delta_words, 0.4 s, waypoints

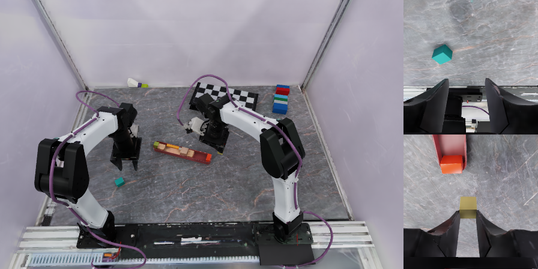R 74 819 504, -9 99 4, 31 -1 95, 23. L -274 816 419, -1 100 -6, 100 1 2, 49. Camera 906, 0 82 57, 100 0 0

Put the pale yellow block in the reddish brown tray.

R left 57 down 1 tipaway 0 close 10 L left 22 down 5 near 9 tipaway 1 ccw 12 open 1
